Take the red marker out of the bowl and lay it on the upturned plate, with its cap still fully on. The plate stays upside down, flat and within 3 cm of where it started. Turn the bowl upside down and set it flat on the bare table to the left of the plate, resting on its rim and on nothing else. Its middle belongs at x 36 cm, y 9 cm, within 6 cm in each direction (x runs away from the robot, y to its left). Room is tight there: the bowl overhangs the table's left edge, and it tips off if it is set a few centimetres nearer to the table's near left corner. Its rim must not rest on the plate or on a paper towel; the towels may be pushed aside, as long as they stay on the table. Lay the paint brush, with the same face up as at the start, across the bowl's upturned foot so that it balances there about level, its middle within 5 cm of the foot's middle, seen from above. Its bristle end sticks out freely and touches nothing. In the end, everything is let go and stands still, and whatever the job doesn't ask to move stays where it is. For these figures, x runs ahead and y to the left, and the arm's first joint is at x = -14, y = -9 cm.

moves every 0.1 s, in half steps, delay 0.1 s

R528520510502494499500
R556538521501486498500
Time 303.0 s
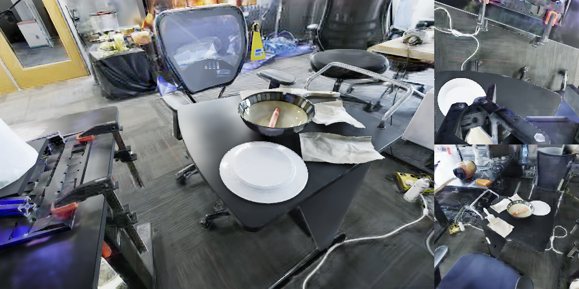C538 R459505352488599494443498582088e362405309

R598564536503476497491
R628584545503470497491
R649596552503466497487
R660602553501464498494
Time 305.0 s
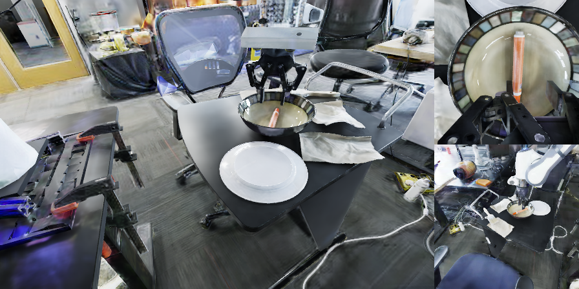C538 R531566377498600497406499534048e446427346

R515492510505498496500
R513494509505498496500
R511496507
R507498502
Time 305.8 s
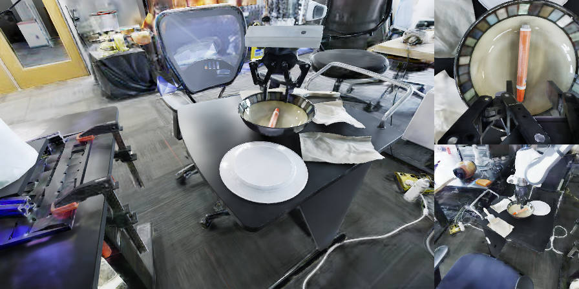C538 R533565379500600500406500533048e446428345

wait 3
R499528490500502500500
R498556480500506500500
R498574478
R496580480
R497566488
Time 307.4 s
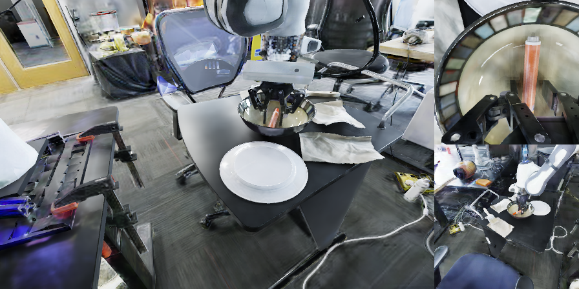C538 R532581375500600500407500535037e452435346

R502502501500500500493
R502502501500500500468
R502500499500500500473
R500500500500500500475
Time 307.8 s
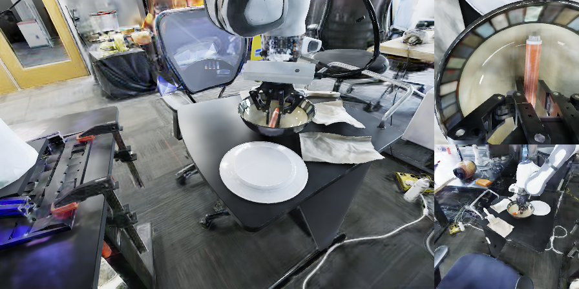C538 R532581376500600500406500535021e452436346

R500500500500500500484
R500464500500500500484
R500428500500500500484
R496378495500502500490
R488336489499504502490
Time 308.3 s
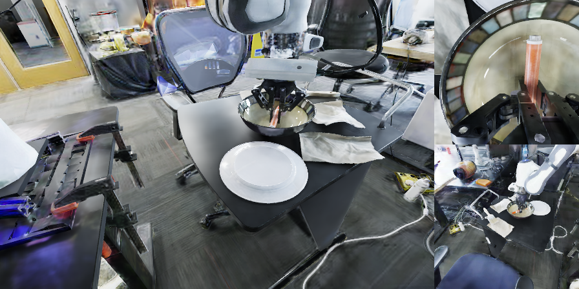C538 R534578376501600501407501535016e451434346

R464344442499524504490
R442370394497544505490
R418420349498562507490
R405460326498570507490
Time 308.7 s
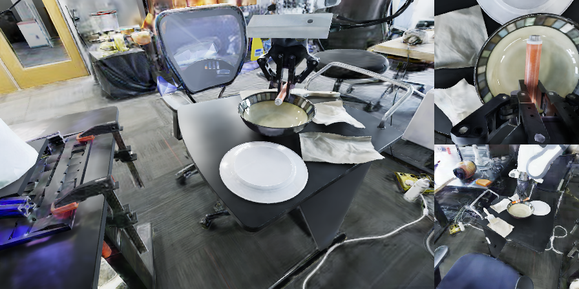C538 R536558370502600501411502546016e444424341

R400482323498574507490
R403490328499576502490
R418528364500568500490
R430566398499560498490
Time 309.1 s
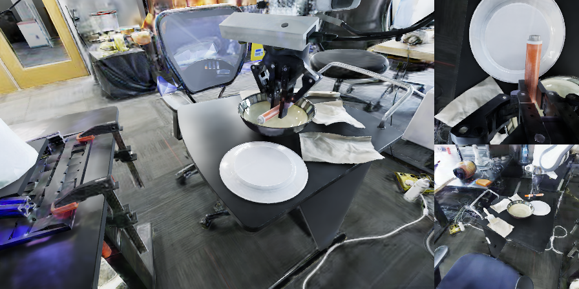C538 R526557344499600500432500574016e438417334

R449590448499540498490
R469604486500524500490
R483594507500512500490
R494578514500508500490
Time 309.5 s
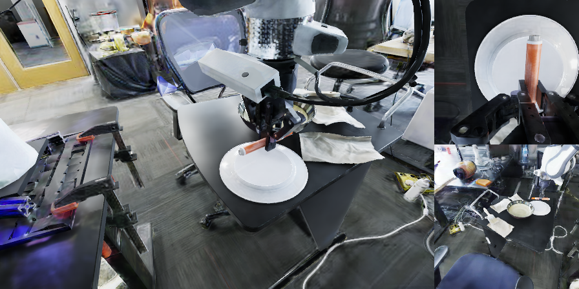C538 R519569334500600500447499585016e440418332

R501556510
R506538507
R507520504
R507508502
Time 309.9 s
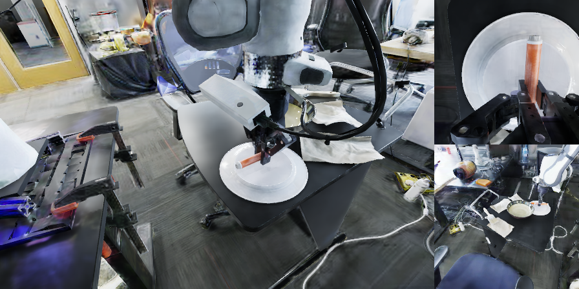C538 R519579336499600500448499585016e446424334

R504500501
hold
hold
hold
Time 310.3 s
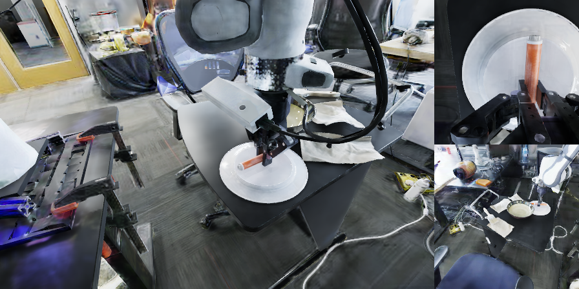C538 R519579336500600500448499586016e447425334

hold
hold
hold
hold
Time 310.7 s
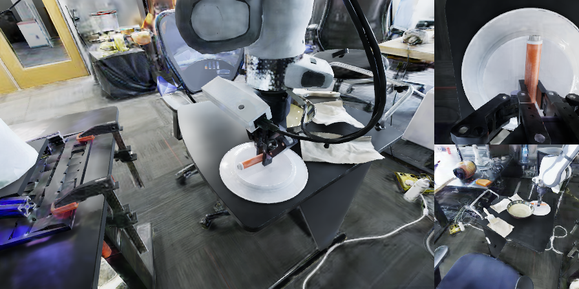C538 R520579336500600501450499586016e447425334

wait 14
R498502501
R498508501
R500512500
R500514500
R502514499
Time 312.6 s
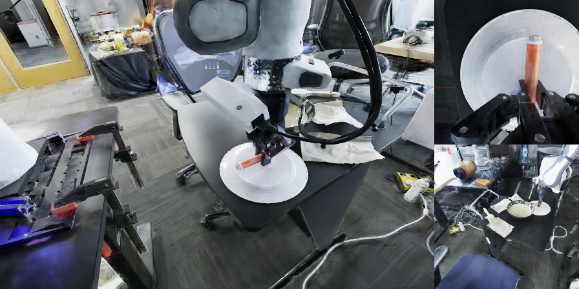C538 R519579336500600501450499587016e447424334

R503512497
R503512497498498501527
R503512497498498501527
R504512499498498501526
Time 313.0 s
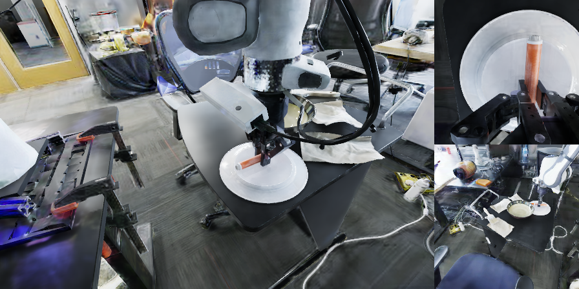C538 R519579336500600501450499587021e447425334

R504512499498500501517
R506478498500500500507
R506444500
R523404508509504503500
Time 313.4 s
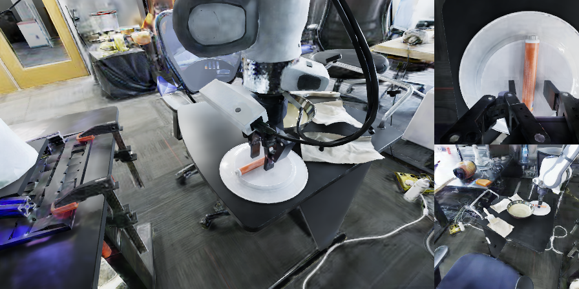C538 R519580336500600500449500586043e447424334

R536372514520510511500
R556384527535516519500
R576408538549522525500
R589440547560522526505
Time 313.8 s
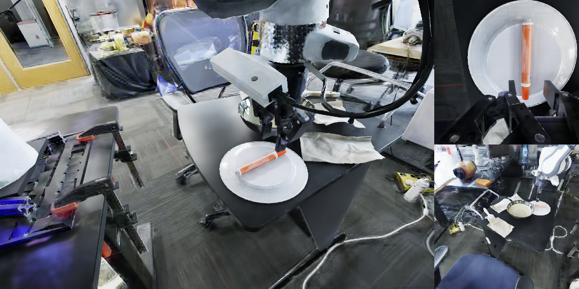C538 R525566337497600509454491589043e443421330

R598464550563522529505
R594490556560518526505
R589506559555516523500
R562526561540508515500
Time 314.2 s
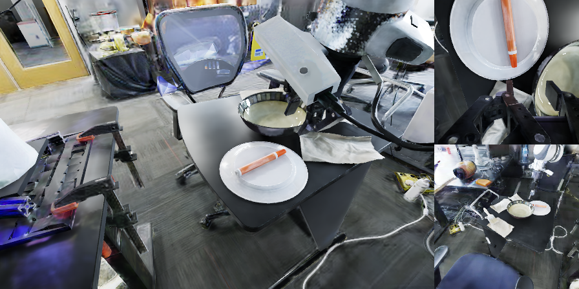C538 R536559341488593535469463588048e449425322

R539536561528502509500
R522526552518498505500
R511508543513498502500
R509492531511498501500
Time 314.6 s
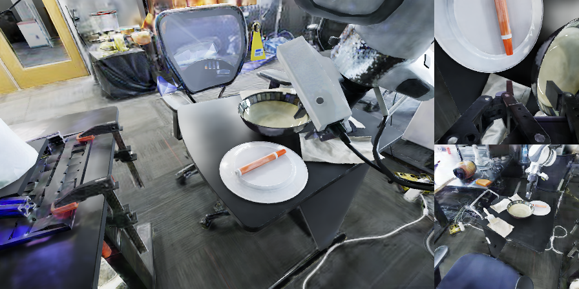C538 R541566346485588545474453584048e456434319

R509484522509498502500
R508482521509498502500
R506484519509498502500
R503488518507498502500
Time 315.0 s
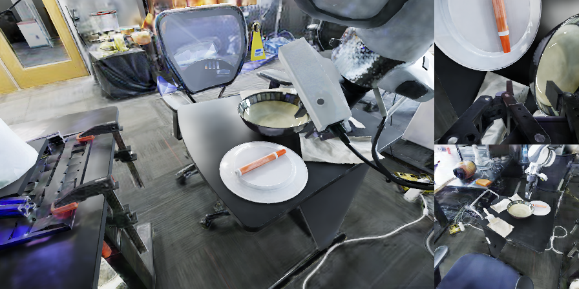C538 R542565348485587546474451583048e456435319

R501494512
R500498506
hold
hold
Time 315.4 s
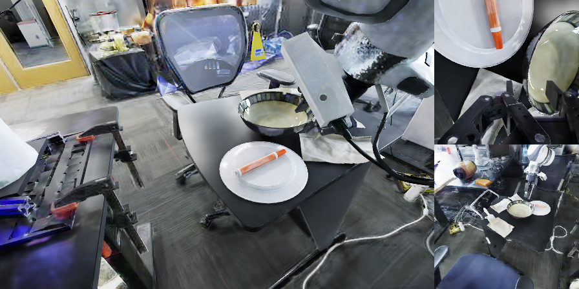C538 R542564350484586549474449582048e457435319

R499502496
R499502496
hold
hold
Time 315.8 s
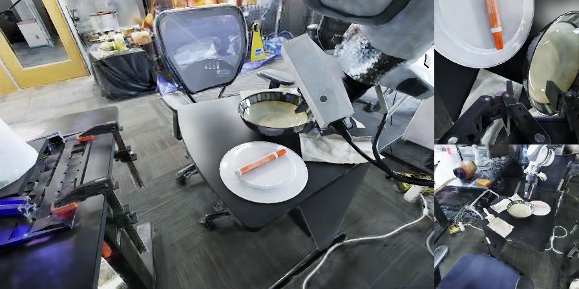C538 R542564350484586548474449582048e457436320

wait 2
R496522514
R491546528
R490560536499500498492
R492568538499500496492
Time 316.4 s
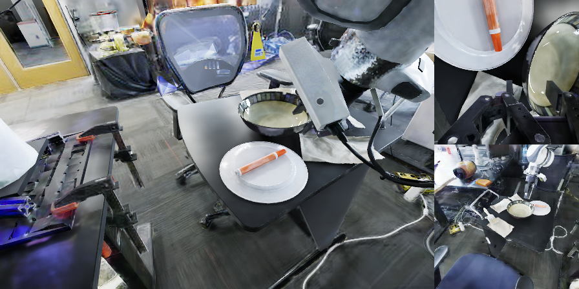C538 R541566351483586549474448581047e458437320

R496558530499502496489
R501546523499502496495
R504532513499502496493
R507522510498502494500
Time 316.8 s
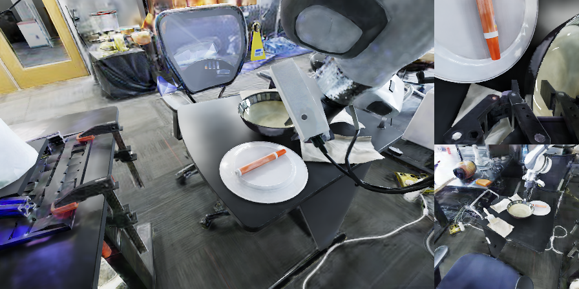C538 R539575356481585549474448581035e460441322

R511514507498502494492
R512508505498502494495
R512506505500502494491
R511504503500504494495
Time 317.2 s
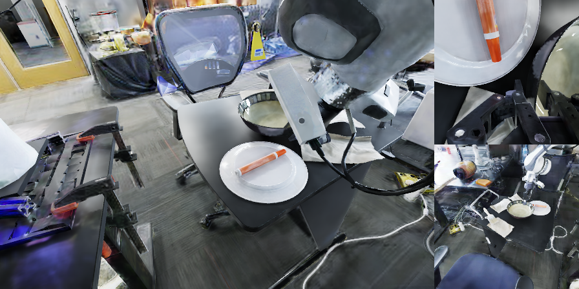C538 R538576357481585548474448581027e460442323

R511504503498504494490
R509506502498502494494
R504504501499502496479
R500504500499502498484
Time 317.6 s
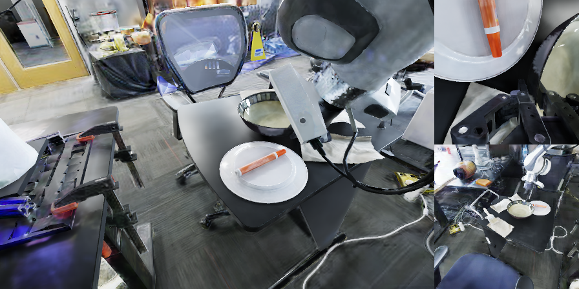C538 R540577357484586548473449582014e461442323

R498502499500502500486
R496502495500502500493
R496468493493500498494
R498434492484500496494
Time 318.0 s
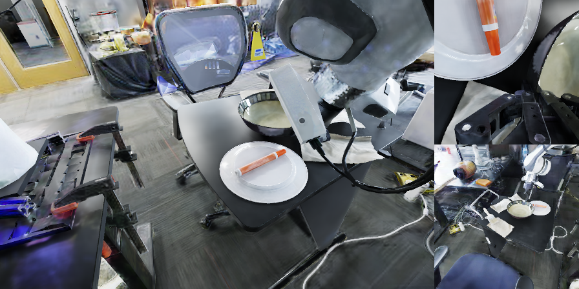C538 R540577358484586549473449582007e460441323

R496394493463500488494
R490360495443498484494
R478348511431498479494
R468348524427496478494
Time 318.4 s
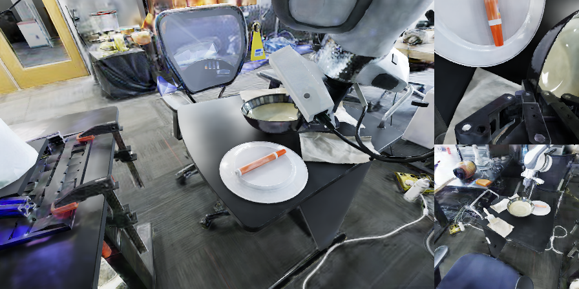C538 R543569355490594533470465589007e455435328

R454368535426496476494
R450388534426496474494
R446400535427494472494
R446404537428492469494
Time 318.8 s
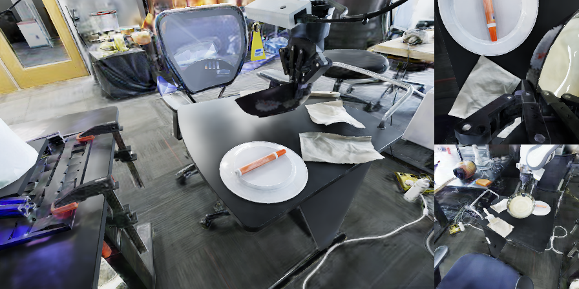C538 R539553362501600495463505593007e442422342

R442404544432492466494
R438402545432492466494
R431398550431492464494
R429394550428492463494
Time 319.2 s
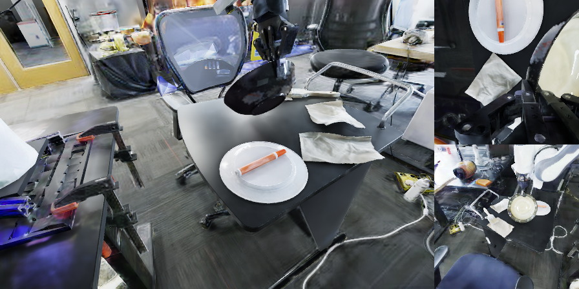C538 R530545372518591462459542581007e430418354

R427398555429492458494
R427400557429492456494
R428412561429492452494
R431422564429490450494
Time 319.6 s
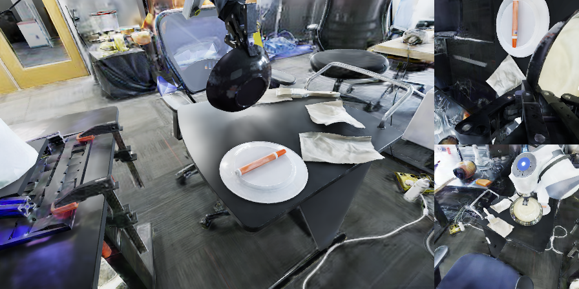C538 R516537383534570437463571559007e419418364

R434444572428490446494
R436458579427492442494
R440482587426492441494
R442498592427492438494
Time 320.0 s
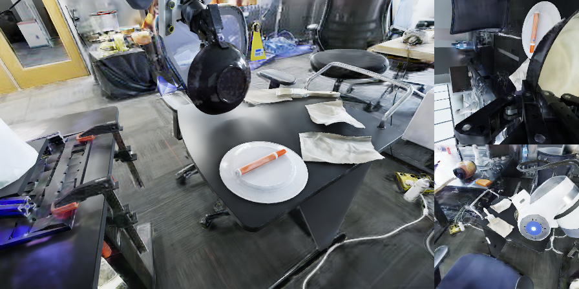C538 R500535393550540423474592531007e411427378

R451510594429492436494
R456514597431494435494
R467512587441496442494
R479512577452498452494
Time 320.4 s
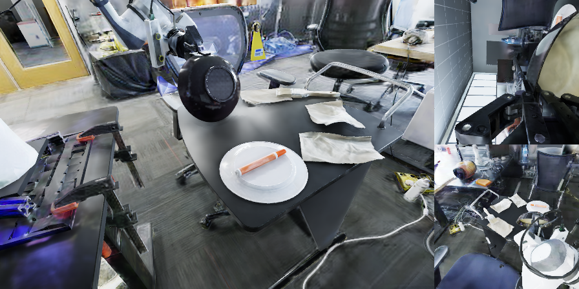C538 R489542404558501419495600498007e403450395

R494500556470500463494
R508486539484500474494
R514476531493500483494
R514470525499500488494
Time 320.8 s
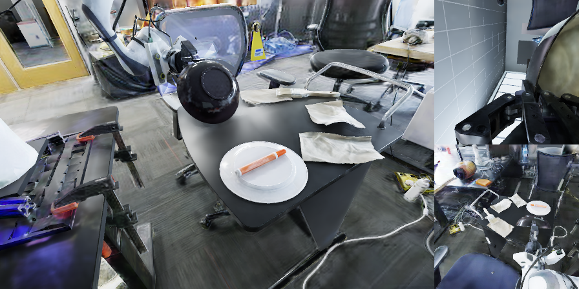C538 R485546409558480421509598481007e400470402

R511468524499500490494
R508468521499500490494
R507468517499502490494
R503470512497502490494
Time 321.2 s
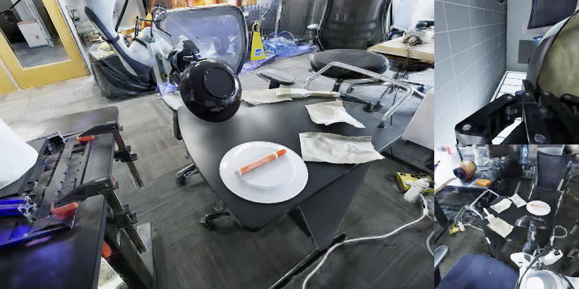C538 R487546411558480421510598483007e400472402

R499472504496502493494
R496478499494502495494
R495486497
R498490499
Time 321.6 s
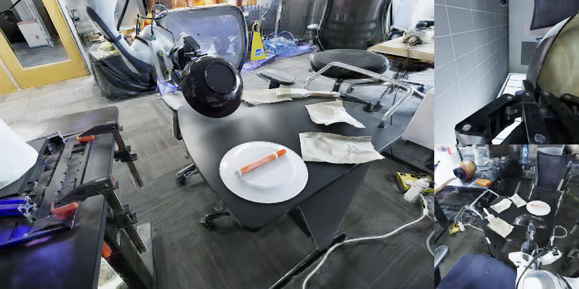C538 R487543412556478420513598482007e401472402

R498494501
hold
hold
hold
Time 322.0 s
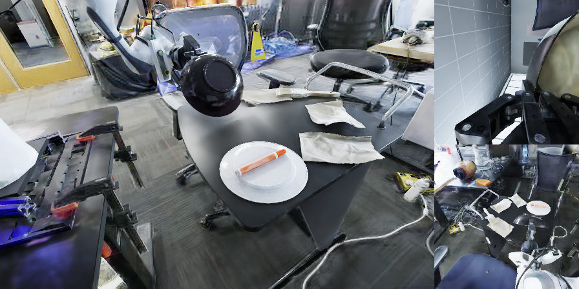C538 R487543412556477421513597481007e401473402

hold
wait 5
R498512501495500497494
R496522507490500495494
R495530512489500491494
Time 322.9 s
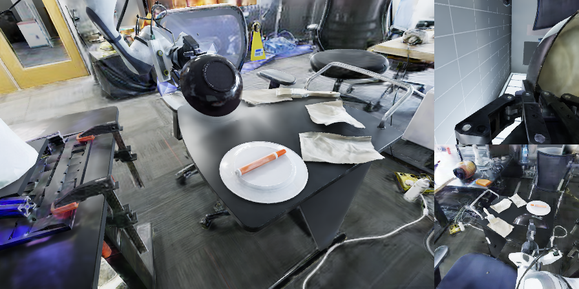C538 R487543412556476421513597480007e400473402

R494536516489498491494
R497534520491498490494
R499528519491500492494
R501518516494500495494
